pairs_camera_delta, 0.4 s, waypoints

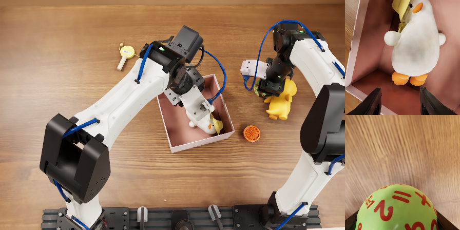R 301 -90 812, 0 32 95, 30 -90 31, 56. L 59 -57 709, 39 24 89, -76 62 17, 38. Camera 785, 1 -31 -95

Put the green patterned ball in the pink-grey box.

R: position x=-31 y=-36 z=-81 rotation rx=+1.9 ry=-1.2 rz=-0.7 grip=-41 | L: position x=-42 y=-15 z=-11 rotation rx=-2.7 ry=+4.6 rz=-20.0 grip=+1
